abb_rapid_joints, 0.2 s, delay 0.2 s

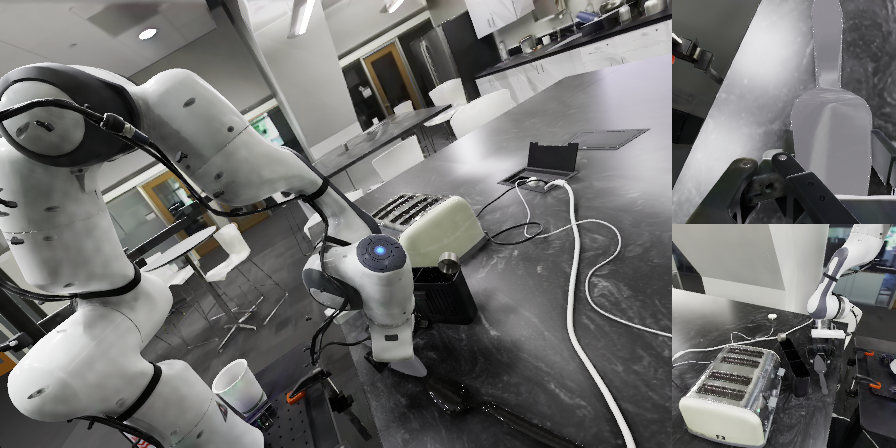R joints -21 24 15 -146 45 151 24, 368 38 11, -14 47 -87, 96 28 0, 57. Camera 326 -534 512, 12 95 -30, 84 -26 -48
MoveAbsJ [-20.8,24.0,15.4,-146.5,44.7,150.8,23.5], vmax, fine, tool0;
g_MoveTo 56.9;

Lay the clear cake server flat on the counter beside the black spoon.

MoveAbsJ [-20.9,24.8,15.4,-145.7,44.8,150.8,22.7], vmax, fine, tool0;
g_MoveTo 16.8;
